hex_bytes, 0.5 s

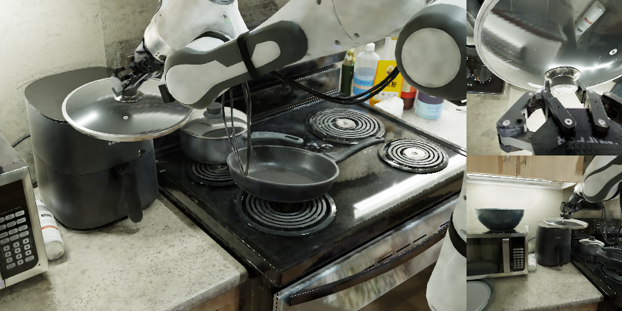R -212 464 1084, -54 70 47, -65 1 -76, 47. Camera 791, 0 50 87, 100 0 0

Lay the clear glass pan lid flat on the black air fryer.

5917ABAAD8357E382AEBA
